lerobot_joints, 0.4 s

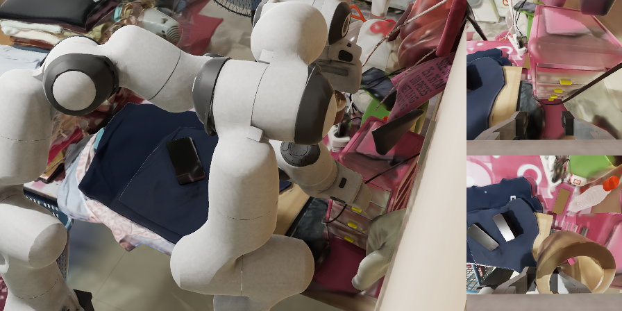R joints 11 1 -18 -114 0 99 45, 491 -297 345, -28 4 -96, -13 -99 0, 15. L joints -21 27 -48 -113 66 141 -47, 295 -369 241, 44 -25 -86, -35 -93 9, 43. Camera -580 -341 1228, 68 15 -72, 22 -98 0
{"right_j1.pos": 10.6, "right_j2.pos": 0.9, "right_j3.pos": -18.4, "right_j4.pos": -114.2, "right_j5.pos": 0.3, "right_j6.pos": 98.9, "right_j7.pos": 44.7, "right_grip.pos": 19, "left_j1.pos": -20.8, "left_j2.pos": 27.4, "left_j3.pos": -48.5, "left_j4.pos": -112.9, "left_j5.pos": 66.1, "left_j6.pos": 141.0, "left_j7.pos": -47.4, "left_grip.pos": 55}

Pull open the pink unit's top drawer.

{"right_j1.pos": 10.6, "right_j2.pos": 0.9, "right_j3.pos": -18.4, "right_j4.pos": -114.2, "right_j5.pos": 0.3, "right_j6.pos": 98.9, "right_j7.pos": 44.7, "right_grip.pos": 10, "left_j1.pos": -26.2, "left_j2.pos": 34.2, "left_j3.pos": -45.8, "left_j4.pos": -104.8, "left_j5.pos": 68.4, "left_j6.pos": 138.1, "left_j7.pos": -48.1, "left_grip.pos": 55}
